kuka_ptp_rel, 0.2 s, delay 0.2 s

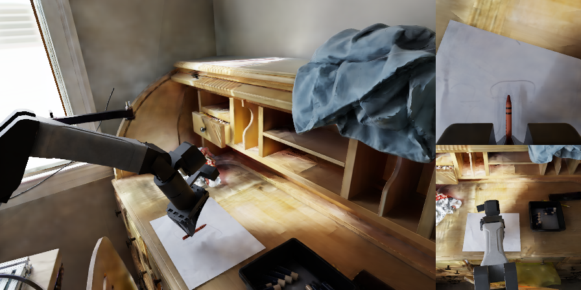R joints 5 132 101 -34 -4 -10, 501 47 40, 42 11 -90, 27 -96 1, 6. Camera 292 -462 512, 48 78 -39, 83 -55 -7

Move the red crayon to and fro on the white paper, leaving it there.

PTP_REL {A1 3.13, A2 1.08, A3 0.17, A4 -0.15, A5 -0.10, A6 -0.09}
GRIP(0.0)
